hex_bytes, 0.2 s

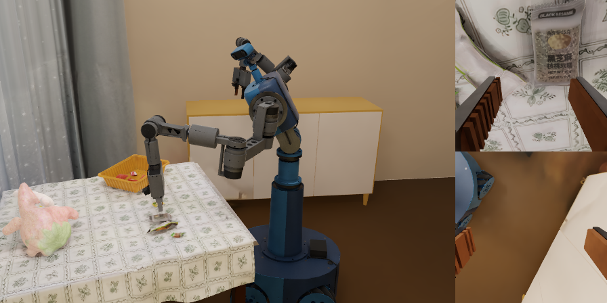R 70 572 2534, -11 99 0, -48 -6 87, 68. L -248 743 1455, 8 100 1, -13 0 99, 41. Base. Head 35 43. Camera 818, 0 34 94, 100 0 0

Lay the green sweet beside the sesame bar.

80080080080080080000078A6E18267F482C8DC6A28008007FA800800
